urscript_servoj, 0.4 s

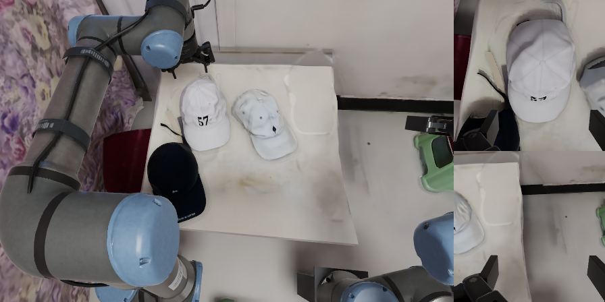R joints -73 -54 -111 -76 82 16, 375 -366 432, 49 0 -87, -2 -100 -1, 87. L joints -88 -102 -86 -82 91 -16, 582 192 269, 1 1 -100, 29 -96 -1, 88. Camera 79 1 990, 35 8 -94, 9 -99 -5
servoj([-1.2712, -0.9411, -1.9423, -1.3349, 1.4296, 0.2790]) # right
rq_move(2) # right
servoj([-1.5382, -1.7777, -1.4993, -1.4228, 1.5815, -0.2752]) # left
rq_move(0) # left

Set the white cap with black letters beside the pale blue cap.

halt
